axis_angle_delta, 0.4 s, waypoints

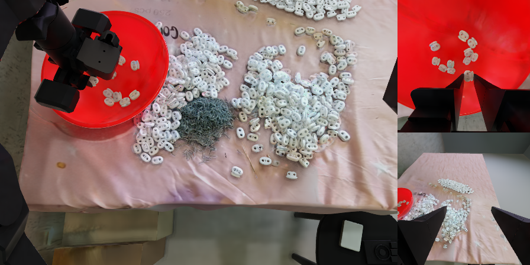R 352 -223 286, 78 1 -63, 2 -100 0, 86. L 436 271 69, -1 7 -100, -96 26 2, 15. Camera 185 18 555, 27 7 -96, 2 -100 -7

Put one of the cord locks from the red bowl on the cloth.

right position: 0.0 0.0 0.0
left position: -6.7 -9.0 4.6; rotation: -0.12 -0.06 0.99 8.5; gripper: 0.0
